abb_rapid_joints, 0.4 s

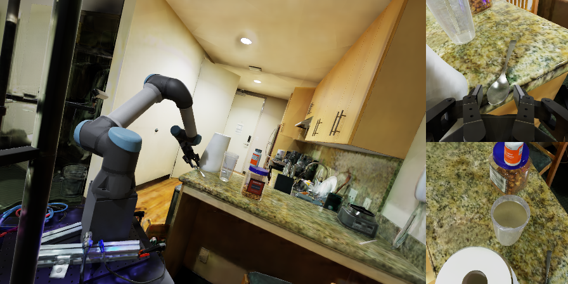R joints -151 -44 84 -106 -141 132, 581 255 23, 14 -81 -57, -99 -6 -16, 45. Camera -222 -683 368, 69 71 -12, 71 -64 28
MoveAbsJ [-151.1,-43.7,84.1,-105.7,-141.0,132.1], vmax, fine, tool0;
g_MoveTo 44.9;

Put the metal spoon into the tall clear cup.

MoveAbsJ [-151.1,-44.0,84.2,-105.9,-141.0,132.1], vmax, fine, tool0;
g_MoveTo 0.5;
